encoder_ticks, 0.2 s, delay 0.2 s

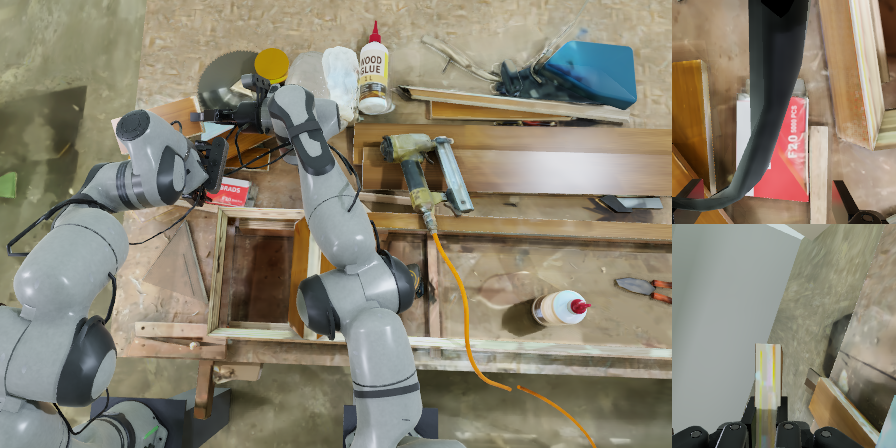R joints 13 74 13 -49 80 118 -50, 750 171 143, 6 98 -19, 32 -20 -93, 16. L joints -25 28 13 -111 -26 137 103, 600 133 93, -3 -21 -98, -99 14 0, 88. Camera 244 -185 1323, 21 1 -98, 3 -100 0
2191,2886,2193,1495,2963,3392,1480,16,1766,2362,2192,780,1756,3607,3216,88

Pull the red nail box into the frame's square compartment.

2191,2886,2193,1495,2963,3392,1480,0,1780,2439,2159,794,1725,3672,3236,88
